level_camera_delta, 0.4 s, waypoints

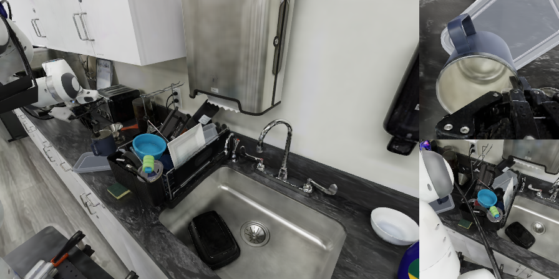R -555 458 852, 9 99 14, -85 0 52, 6. Camera 605, -2 51 86, 100 4 0

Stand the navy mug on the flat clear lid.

R501502506501502499494
